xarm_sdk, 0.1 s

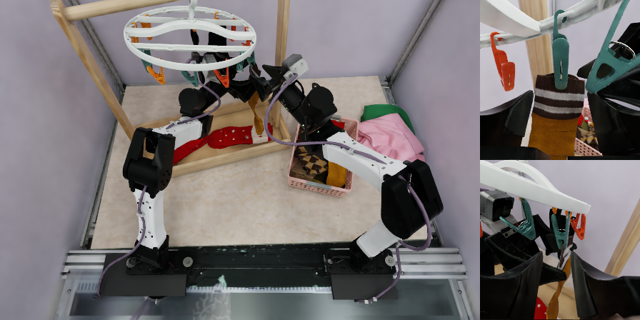R 426 -12 380, 71 64 30, 64 -76 10, 42. L 469 4 348, 33 -80 49, -93 -37 3, 83. Camera -158 16 955, 48 4 -88, 0 -100 -4
right.set_servo_cartesian([425.9, -11.9, 380.2, 18.8, -71.3, -157.9])
right.set_gripper_position(412)
left.set_servo_cartesian([469.2, 4.0, 348.3, 2.9, -60.4, 109.0])
left.set_gripper_position(813)

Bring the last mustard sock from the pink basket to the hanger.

right.set_servo_cartesian([405.8, -46.7, 374.8, 10.5, -77.5, -155.3])
right.set_gripper_position(569)
left.set_servo_cartesian([464.9, 13.5, 342.6, 2.7, -61.7, 109.6])
left.set_gripper_position(816)
